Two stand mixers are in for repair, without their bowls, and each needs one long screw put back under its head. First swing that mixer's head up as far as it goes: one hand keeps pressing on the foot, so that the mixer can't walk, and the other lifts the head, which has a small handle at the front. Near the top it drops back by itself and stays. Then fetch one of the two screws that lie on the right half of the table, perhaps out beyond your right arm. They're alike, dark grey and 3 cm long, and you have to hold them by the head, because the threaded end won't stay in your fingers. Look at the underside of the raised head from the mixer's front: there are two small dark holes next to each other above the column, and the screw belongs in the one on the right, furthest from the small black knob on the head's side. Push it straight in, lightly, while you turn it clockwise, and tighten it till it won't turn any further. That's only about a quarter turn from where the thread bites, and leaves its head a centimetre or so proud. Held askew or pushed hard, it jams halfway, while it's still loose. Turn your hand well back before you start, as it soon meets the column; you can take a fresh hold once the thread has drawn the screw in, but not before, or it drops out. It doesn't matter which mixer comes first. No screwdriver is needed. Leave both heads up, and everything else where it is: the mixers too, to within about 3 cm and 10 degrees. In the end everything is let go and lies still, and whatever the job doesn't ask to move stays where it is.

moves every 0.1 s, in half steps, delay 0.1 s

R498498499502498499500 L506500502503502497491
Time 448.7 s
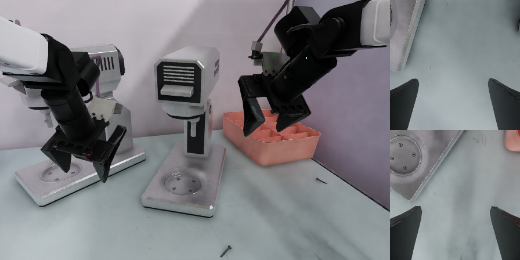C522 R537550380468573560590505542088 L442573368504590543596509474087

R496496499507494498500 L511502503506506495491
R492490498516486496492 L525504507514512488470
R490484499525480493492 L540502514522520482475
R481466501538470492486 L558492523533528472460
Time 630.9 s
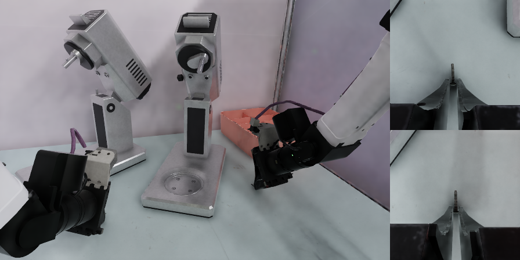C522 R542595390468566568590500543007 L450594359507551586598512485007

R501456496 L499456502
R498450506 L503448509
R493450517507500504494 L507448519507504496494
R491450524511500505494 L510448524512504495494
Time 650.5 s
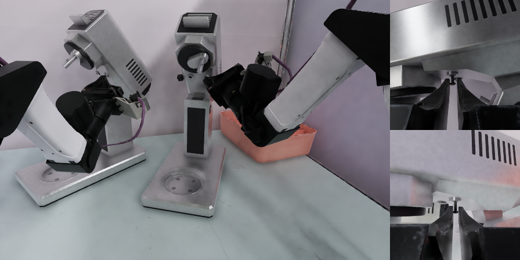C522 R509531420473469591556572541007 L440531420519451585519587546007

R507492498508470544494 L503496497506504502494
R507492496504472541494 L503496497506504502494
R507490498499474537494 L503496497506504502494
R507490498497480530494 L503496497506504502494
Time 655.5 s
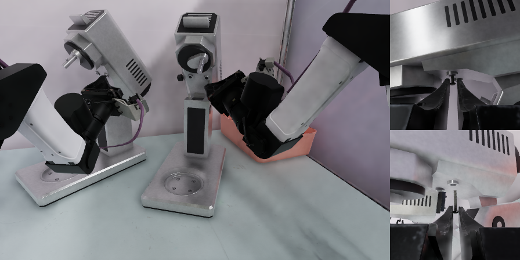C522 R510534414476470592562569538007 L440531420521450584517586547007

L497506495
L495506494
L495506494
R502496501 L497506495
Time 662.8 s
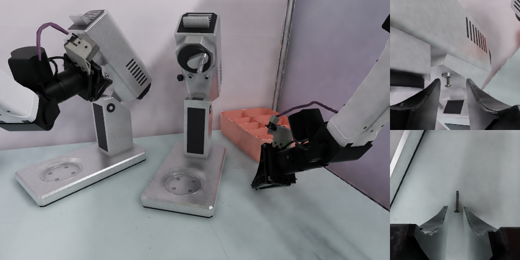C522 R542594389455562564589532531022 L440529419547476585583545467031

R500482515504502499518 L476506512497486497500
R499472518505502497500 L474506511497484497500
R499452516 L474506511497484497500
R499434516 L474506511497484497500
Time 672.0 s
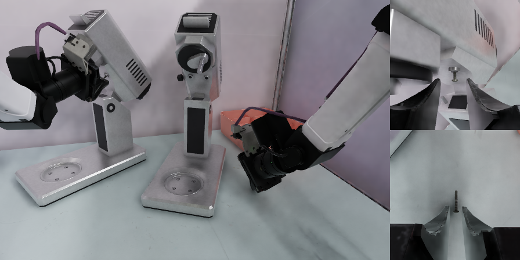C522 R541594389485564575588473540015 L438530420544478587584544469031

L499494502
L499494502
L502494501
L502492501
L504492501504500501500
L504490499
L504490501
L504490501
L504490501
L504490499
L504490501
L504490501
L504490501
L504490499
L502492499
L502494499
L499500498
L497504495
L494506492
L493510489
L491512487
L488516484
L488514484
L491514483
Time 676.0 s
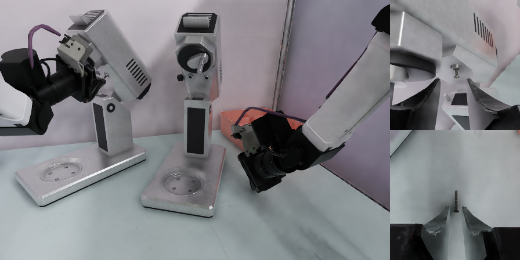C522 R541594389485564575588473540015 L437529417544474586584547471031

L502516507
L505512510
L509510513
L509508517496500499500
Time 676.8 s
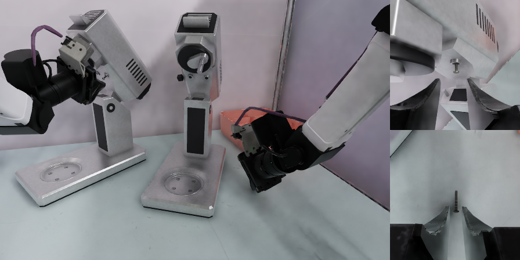C522 R541594389485564575588473540015 L436531418542478588585544471031

L516498517
L516498515
L514498515
L514498515
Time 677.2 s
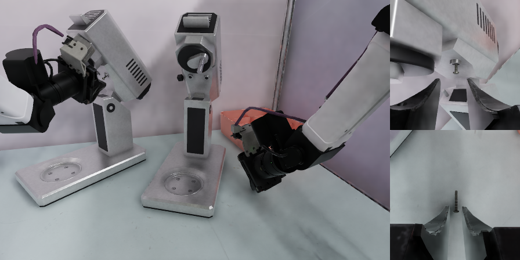C522 R541594389485564575588473540015 L436531418542479588585544471031

L514498515
L513500512
L512502510
L510504507
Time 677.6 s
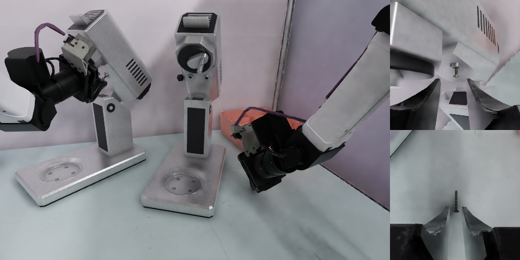C522 R541594389485564575588473540015 L437530419542478588585544471030

L509504505
L509504505
L508504502
L508504500
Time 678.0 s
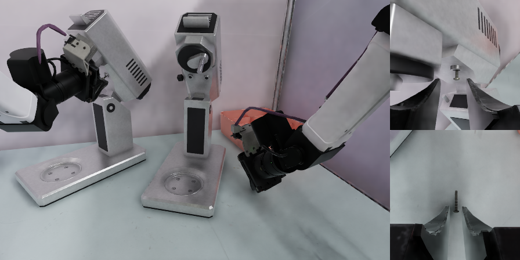C522 R541594389485564575588473540015 L437530420542477588585544471031

L508504500
L509504498499506502500
L511504499499506502500
L513502498499508502500
L513502498499508502500
L514502496499508502500
L516502496499510502500
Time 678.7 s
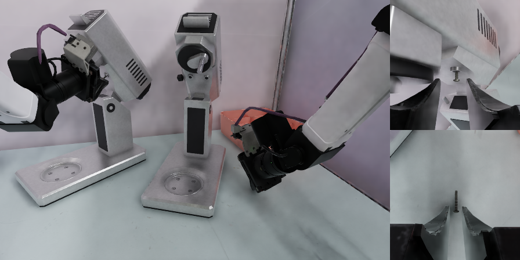C522 R541594389485564575588473540015 L437530420542477588585545471031

L516502496499510502500
L516502496499510502500
L514500494499508502500
L514500494499508502500
L514500494499508502500
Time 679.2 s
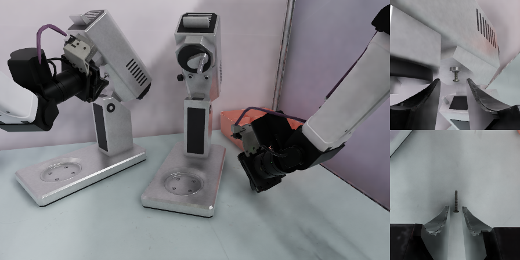C522 R541594389485564575588473540015 L437530420543477587584545470031

L512502495499506502500
L512500495
L511502497
L509500497
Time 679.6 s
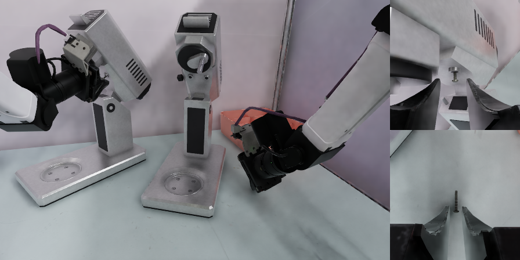C522 R541594389485564575588473540015 L438530420545477586584545469031

L507500498
L507502498
L505500497
L502500499
hold
L501500498
L502498499500502500500
L503498497
L503496497
L502496499
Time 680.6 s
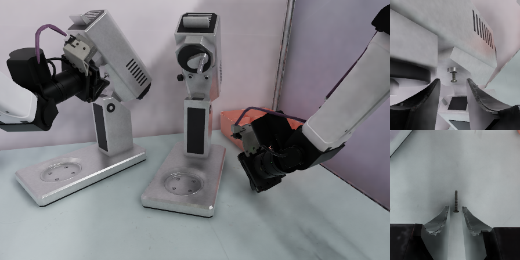C522 R541594389485564575588473540015 L438530420545477586583545468031

hold
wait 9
R501504496498500499495 L502498499500500500485
R501504496498500499495 L502500501498500499485
R501504496498500499486 L502500501498500499488
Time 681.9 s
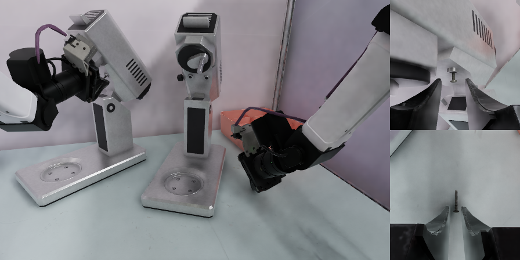C522 R541595389485564575588473540012 L438530420545477586583546468023

R501502496500500500489
R501502498500500500494
R501502498500500500494
R501502498500500500494
R501498498 L502500499500500500484
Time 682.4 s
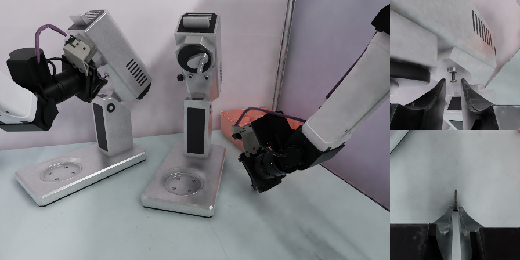C522 R541595389486565575588473540007 L438530420545477586583545468016

R500496500 L502498499500500500484
R500490500499502502494 L502498499504496501491
R500484500498502506494 L502500499505492504494
R501482502492504519494 L504500499513484512494
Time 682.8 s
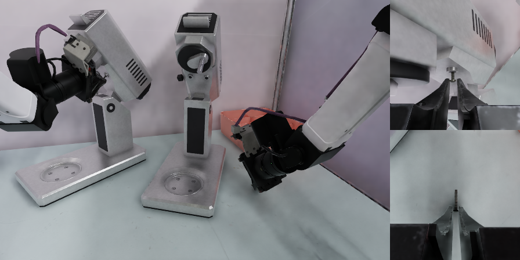C522 R541595388486565575588473540007 L438530420545477586583545468007

R499478504489506530494 L504500499520476518494
R493478508486508546494 L504500499526470524494
R488478511485508556494 L504500499531466530494
R482478511486508562494 L504500499532464533494
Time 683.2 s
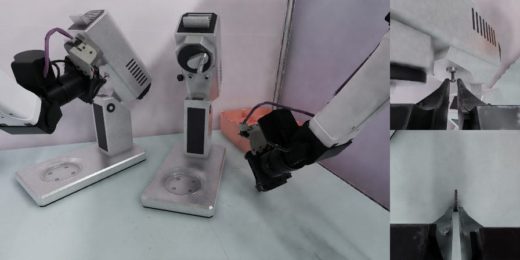C522 R544595387484568571591483537007 L438530420540476588582552477007

R480478511485508564494 L504500499533464535494
R478482510486506562494 L504502499535464536494
R479484508486504561494 L504502499539464537494
R476490510491502550494 L504502499541464537494
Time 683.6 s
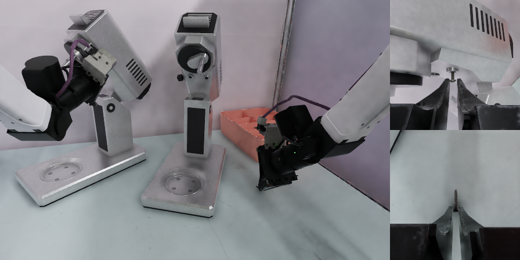C522 R545595388472569567595510530007 L438530420532472591576565494007

R474496509496498541494 L504502499544464536494
R472496508500496527494 L504500499534472527494
R477498506503496520494 L504502499533472529494
R483500501502496513494 L504502499533472529494
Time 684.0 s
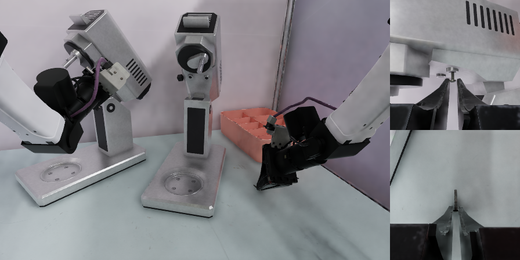C522 R544595389463567565593525527007 L439531420524464590565575512007

R487500500503496509494 L504502499536468534494
R489500501502496509494 L506502500538466534494
R490500499502496507494 L504500499535466536494
R490500499502496507494 L504502499533466537494
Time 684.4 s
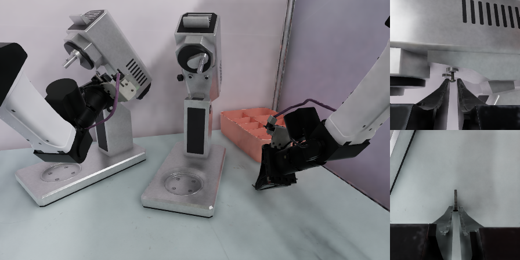C522 R543595389462566565592527527007 L439531420518456588553580529007

R492500500500496506494 L502500499526472533494
R492500500500496506494 L504500499519476527494
R492500500500496506494 L504502499515484521494
R494500500 L504502499512488514494
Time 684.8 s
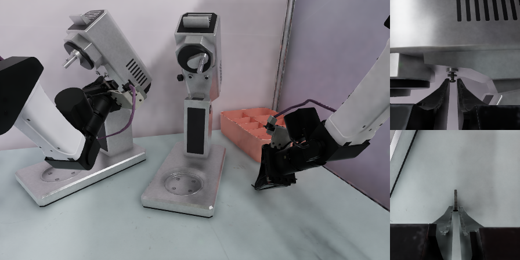C522 R543595389461565565592528527007 L439531421514451586539583541007

R494500500 L504502499511492512494
R494500500 L502500499510494509494
R494500500 L504502499510494509494
R494500500 L504502499510494509494
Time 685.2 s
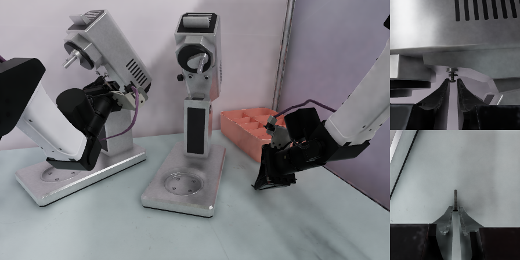C522 R543595389460565565592528528007 L439531421513450586536583542007

R494500500 L502500499508496507494
R494500500 L504500499507496506494
R494500500 L504500499507498504494
R494500500 L504502499507498504494
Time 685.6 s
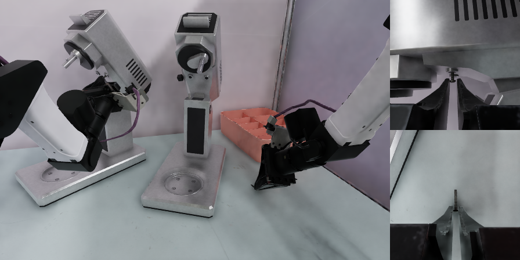C522 R543595389460565565592528528007 L439531421513449585535583544007

R494500500 L505500497505498504494
R494500500 L503500497
R494500500 L505500497
R496500501 L504500499
R494500500501498502516 L502500499503500503514
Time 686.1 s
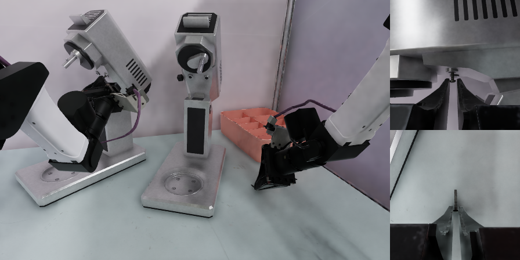C522 R543595389460565565592528528007 L439531421513449585534583545007

R496500501501498502516 L502500499503500503514
R496500501501498502514 L503500497504500501513
L501512496
R502504501 L501516496
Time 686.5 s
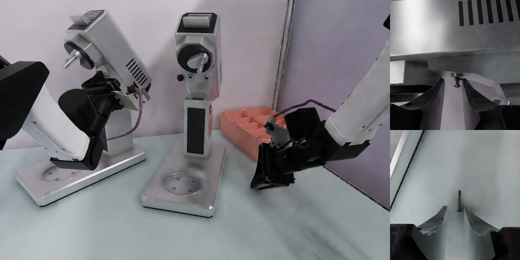C522 R541594389458564564591531529020 L439529421513447584531582547020

R502504501 L501516496
R502504501 L501516496
R502498507504500499523 L496520493495504494500
R502490513506500500523 L491524489492504493500
R504474522510502501518 L486522485491508489500
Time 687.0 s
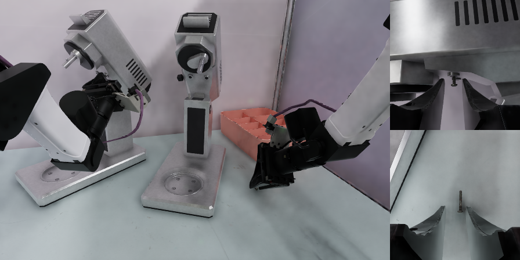C522 R541594389457563565590531530033 L439531421514448584532583546020

R509460526513504500500 L482512482492510485500
R509440526513504500500 L480504484491516481500
R509420526511504499500 L480488482494518477500
R505424525514502494477 L484480485494518479500
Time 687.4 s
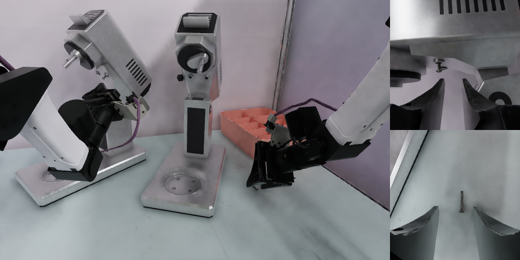C522 R541593388457564564590532529043 L439537419515452586537584541020

R499424533520500489476 L485478487494514484500
R495432532527494479482 L484478485496510486500
R492440527529490467500 L479480481495510488500
R486440525533486460500 L473482471492510485500
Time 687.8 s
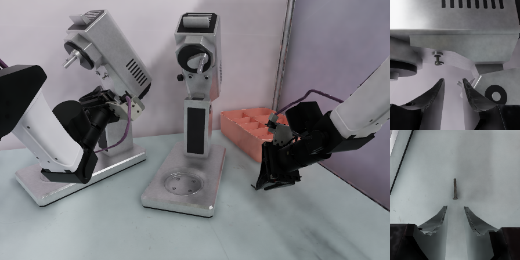C522 R544593385464571561593525527020 L439538417516453587544582536020

R485440531538486457500 L469482464489510482500
R489446543537490465500 L470482453486510477500
R491452550537494475500 L475478451487510475500
R492454554535496487500 L478470454490508478500
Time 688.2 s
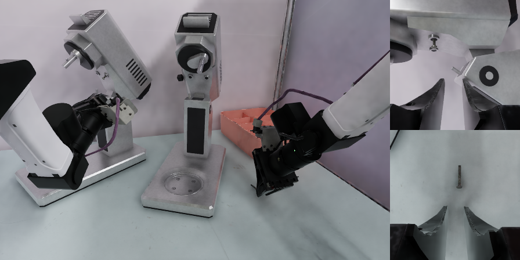C522 R544594382474575560593504535020 L436543413517460590551582527020

R488456553531498495500 L478466460494506479500
R483458551529498502500 L481470467495506482500
R479458548528498504500 L481478473493504483500
R476458547527496506500 L482480476494504486500
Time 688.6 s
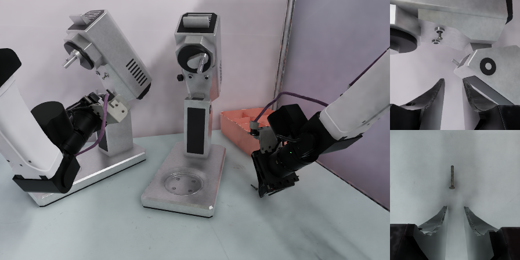C522 R545595382479575562593497536020 L436543407517463591558579521020

R476458545527496508500 L482480478493502488500
R477458541525496507500 L483480478495502488500
R478458539525498507500 L483482478493502488500
R478458537523498507500 L483482480495502490500
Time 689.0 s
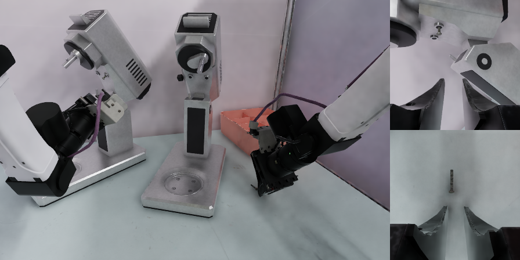C522 R545595383479574564593496536020 L436544405517466592561577517020

R478458537523498507500 L484478485497500491500
R478458537523498507500 L484476491498500493500
R479460535521498508500 L483476493498498493500
R484464533519498508500 L483476493
